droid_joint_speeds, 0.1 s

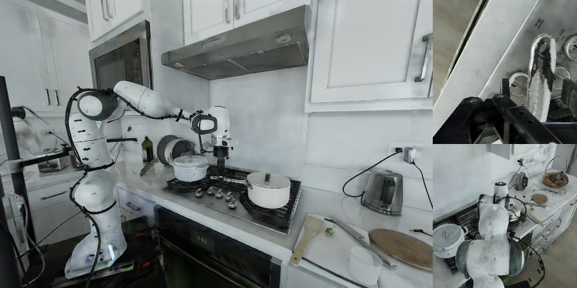R joints -16 -6 -5 -119 -1 114 15, 493 -196 161, 0 0 -100, 59 81 0, 55. Camera 61 -819 459, 54 83 -16, 84 -55 -1

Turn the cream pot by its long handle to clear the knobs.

[0.01, -0.06, -0.01, -0.05, 0.00, 0.01, 0.01, 0.41]
